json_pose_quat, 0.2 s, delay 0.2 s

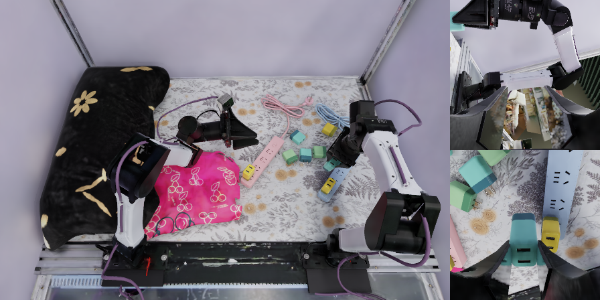R 272 -321 137, 31 -6 -95, -61 -78 -15, 27. L 293 -57 247, 1 -98 19, -11 18 98, 43. Camera -178 19 964, 51 1 -86, 0 -100 -1
{"right": {"position": [0.272, -0.321, 0.137], "rotation": [0.023, -0.930, 0.330, -0.160], "gripper": 0.027}, "left": {"position": [0.293, -0.057, 0.247], "rotation": [0.769, 0.637, -0.031, 0.046], "gripper": 0.043}}

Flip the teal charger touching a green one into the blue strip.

{"right": {"position": [0.263, -0.341, 0.124], "rotation": [-0.019, -0.935, 0.331, -0.128], "gripper": 0.012}, "left": {"position": [0.292, -0.056, 0.249], "rotation": [0.770, 0.635, -0.033, 0.048], "gripper": 0.044}}
